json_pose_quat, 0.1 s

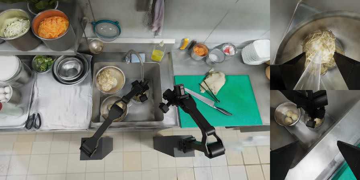R 309 -188 384, 32 33 -89, 71 -70 -1, 86. L 449 -45 98, 23 -18 -95, -88 -47 -12, 61. Camera 57 77 1403, 30 -6 -95, -2 -100 5
{"right": {"position": [0.309, -0.188, 0.384], "rotation": [0.096, -0.897, -0.374, -0.217], "gripper": 0.086}, "left": {"position": [0.449, -0.045, 0.098], "rotation": [0.018, 0.843, -0.516, 0.149], "gripper": 0.061}}

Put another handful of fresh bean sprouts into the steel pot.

{"right": {"position": [0.308, -0.187, 0.384], "rotation": [0.096, -0.897, -0.374, -0.216]}, "left": {"position": [0.449, -0.044, 0.111], "rotation": [0.015, 0.844, -0.516, 0.148]}}
